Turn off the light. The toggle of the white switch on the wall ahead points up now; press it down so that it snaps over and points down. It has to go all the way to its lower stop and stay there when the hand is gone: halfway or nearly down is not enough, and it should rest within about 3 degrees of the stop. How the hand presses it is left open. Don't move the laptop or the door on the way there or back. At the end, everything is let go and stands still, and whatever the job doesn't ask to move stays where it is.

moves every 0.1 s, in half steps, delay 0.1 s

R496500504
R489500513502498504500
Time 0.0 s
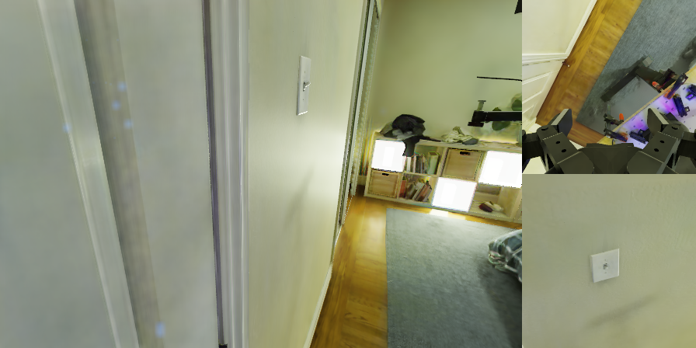C518 R601509335500600497599500510085

R474502528505496510500
R458502548509494515500
R442502569514490521500
R425500591518488527500
R409498608523484532500
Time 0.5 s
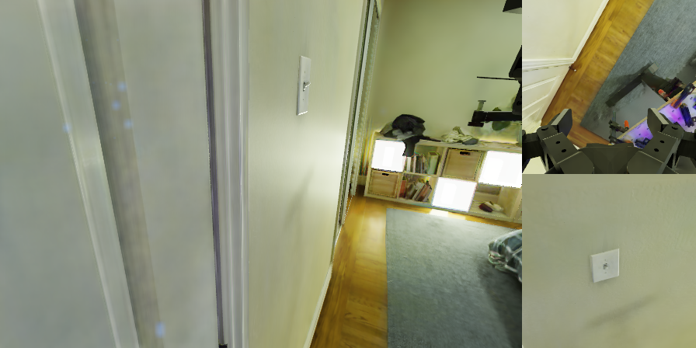C518 R596509340494600501599505513085

R396496625529480536500
R385492636533476539500
R378486645538474543500
R374480651542470545500
R372474651546468546500
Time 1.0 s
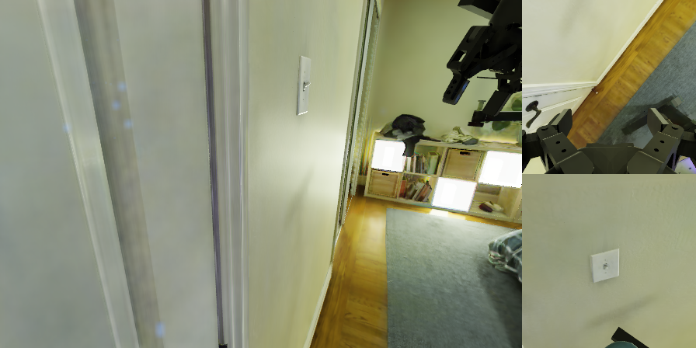C518 R581508358475596514595521525085

R372468651550464546500
R376464645554462546500
R381460636558460543500
R388456626560460541500
R395456611561460539500
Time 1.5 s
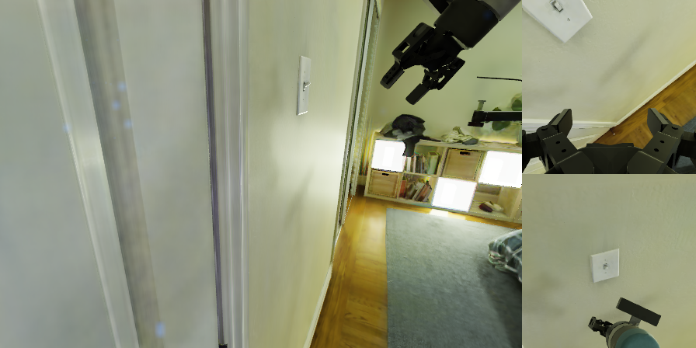C518 R562503381449581531581533549085

R404456596563460537500
R412458582563460535500
R423460567563462531500
R434464552561462529500
R445470539558464525500
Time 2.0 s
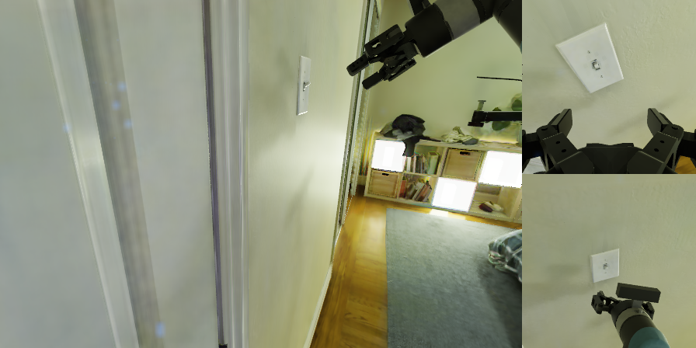C518 R547497395428557540562526574085

R454474528556468521500
R463480517552472518500
R471486510546476516500
R476490504539480513500
R482494501531484509500
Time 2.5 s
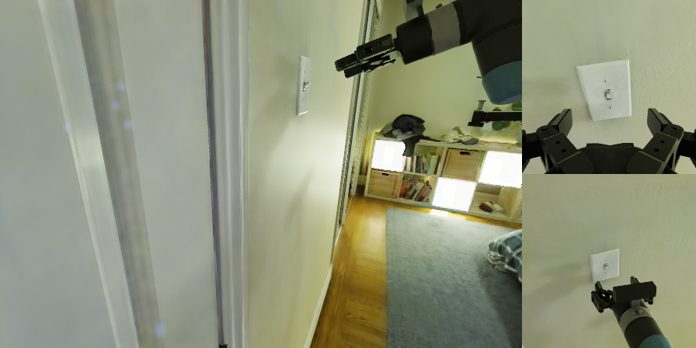C518 R540492399416536541547509588085

R488498499523488506500
R494500500514492503500
R496502500508496501500
R498504502
R500504502
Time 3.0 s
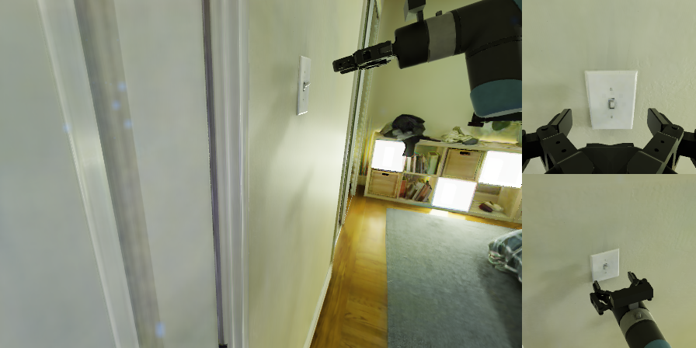C518 R538491399413529540541500591085

R500504502
R500504500
hold
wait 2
R490502505503500510460
R479500512508500519460
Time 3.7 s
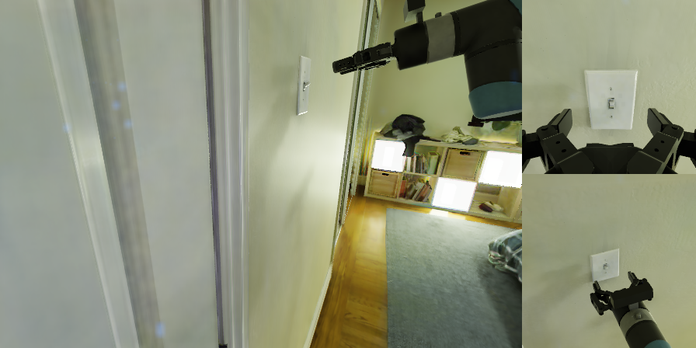C518 R538492400413528540541500591085

R469500517512502529460
R461498519515502535490
R457498520517502539460
R455498520517502541460
R457500518515502531460
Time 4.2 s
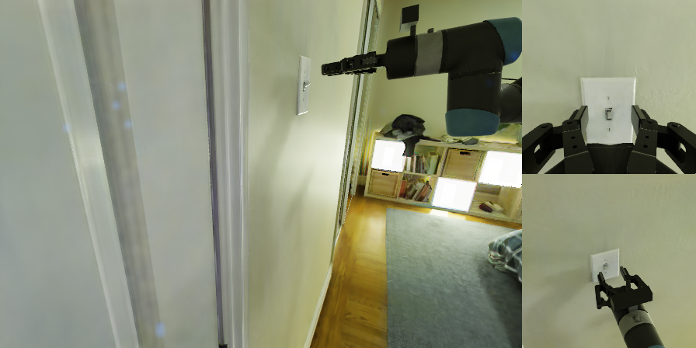C518 R534492403410513542542500591048

R459500515510500521460
R465504513505500512460
R469508511502500506468
R477512508500500504482
R482514505500500502492
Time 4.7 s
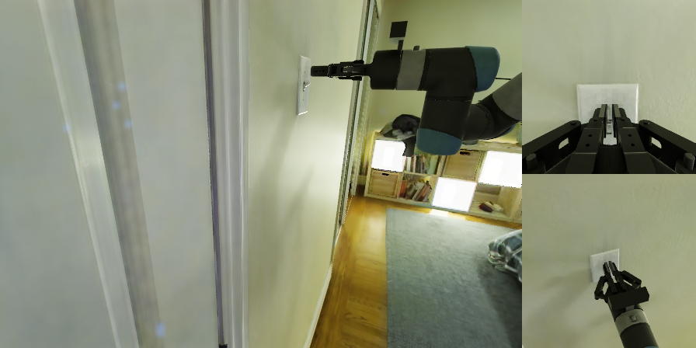C518 R529492405410502543543500590006

R486516503
R490518503
R494518500
R496518500
R496516498
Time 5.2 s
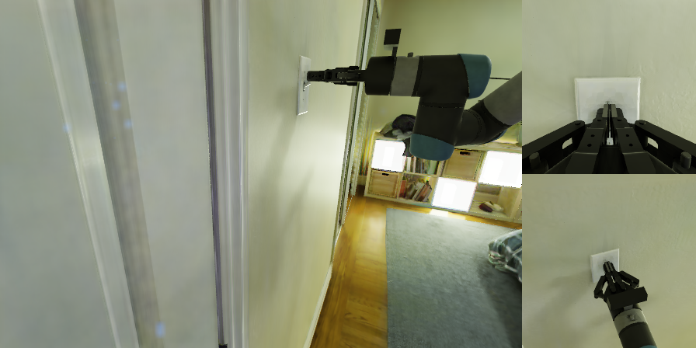C518 R527495406410501543543500590002

R498518498
R500516498
R500516496
R504514496
R505512494
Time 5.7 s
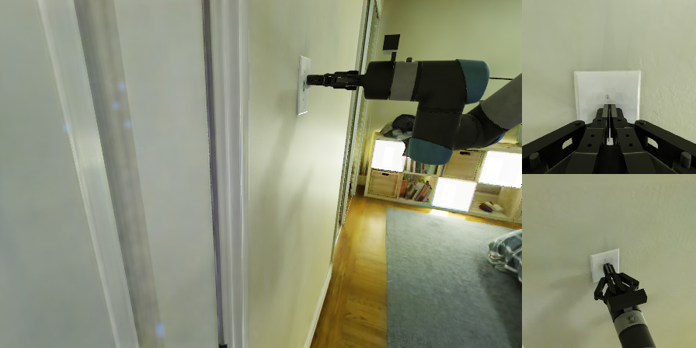C518 R527497406410501543543500590002

R509510493
R513508491
R521504488500500500540
R529500486500500500540
R535494483500500500540
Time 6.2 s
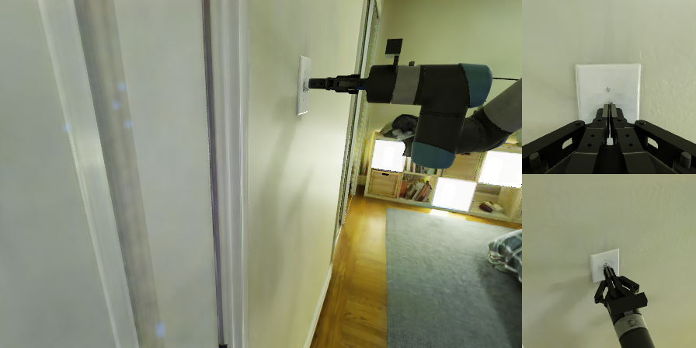C518 R529499405410501543543500590002

R537488481500500500540
R537486481500500500540
R535484481500500500540
R533484481500500500540
R531484483500500502540
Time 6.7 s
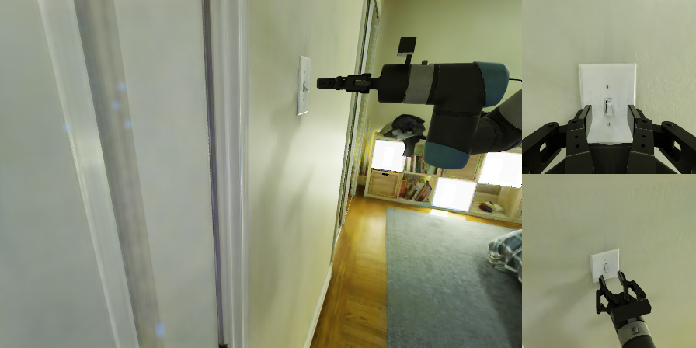C518 R534498403410501543543501590043

R527486486502500502540
R521488488502500502532
R521482488502500500518
R523474486500500500506
R527466486
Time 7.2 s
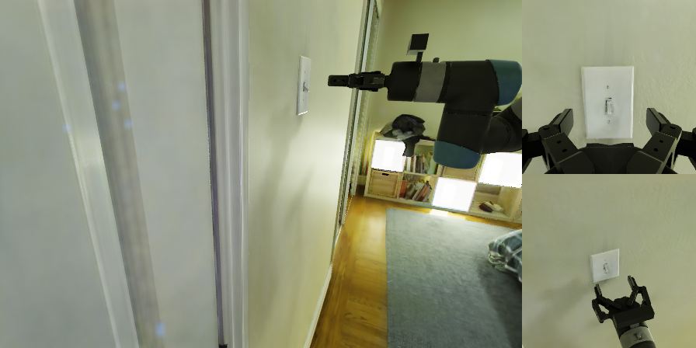C518 R537497401410501543543500590083

R529462484
R527466486
R519474488
R511482491
R507488493
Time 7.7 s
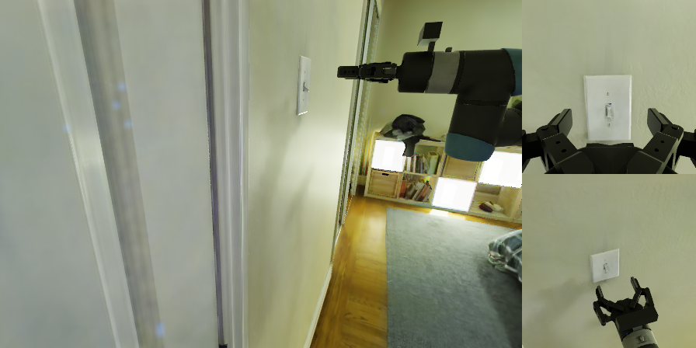C518 R541493399410501543543501590085

R504490496
R502492496
R502494498
R502494498
R502496498
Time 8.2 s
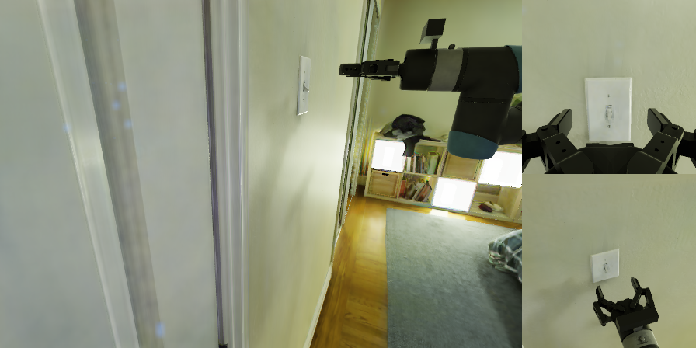C518 R541492399410501543543501590085

hold
hold
hold
hold
hold
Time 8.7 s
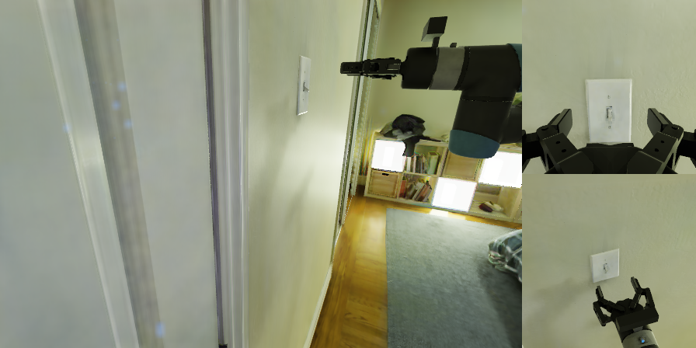C518 R542491399410501543543501590085

hold
hold
hold
hold
hold
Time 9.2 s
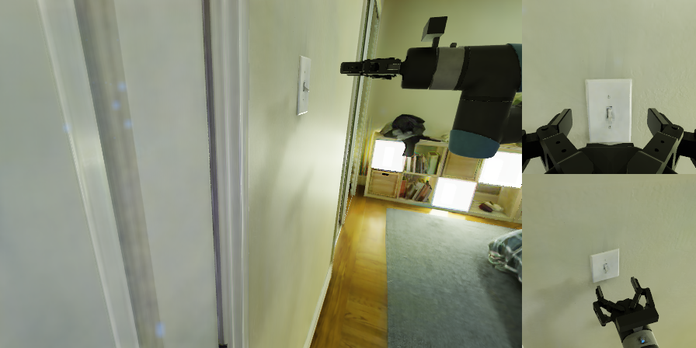C518 R542491399410501543543501590085

hold
hold
hold
hold
hold
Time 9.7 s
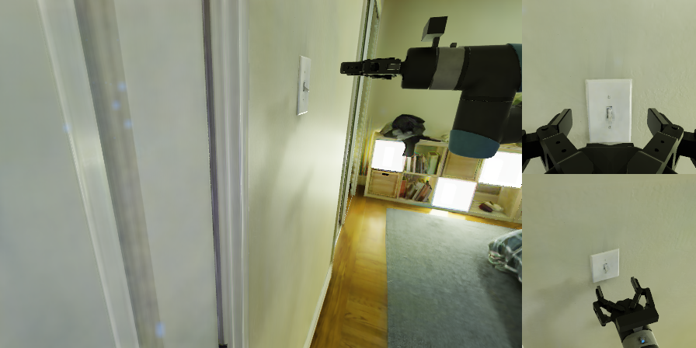C518 R542491399410501543543501590085

done
